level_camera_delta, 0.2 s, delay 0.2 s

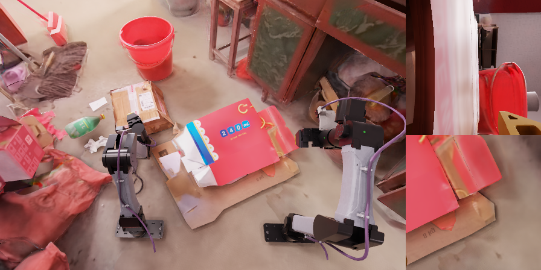R 387 648 378, 2 88 47, 100 0 -3, 93. L -386 849 641, -52 2 85, 0 -100 3, 31. Camera 966, -2 85 53, 100 2 0

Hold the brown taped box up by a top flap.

R500500500 L500499500501500500469
